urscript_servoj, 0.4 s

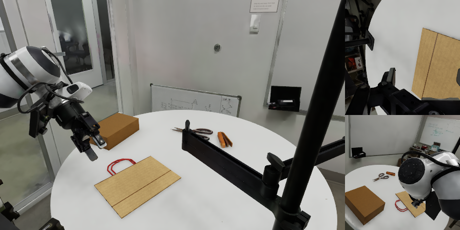R joints 61 49 -34 -126 -20 136 57, 427 33 130, -8 -76 -64, 10 64 -76, 87. Camera 108 -379 473, 79 45 -42, 49 -87 0
servoj([1.0647, 0.8564, -0.5977, -2.2065, -0.3556, 2.3671, 0.9931])
rq_move(4)

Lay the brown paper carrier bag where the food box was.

servoj([1.0540, 0.8267, -0.5753, -2.2427, -0.3836, 2.4097, 0.9719])
rq_move(3)
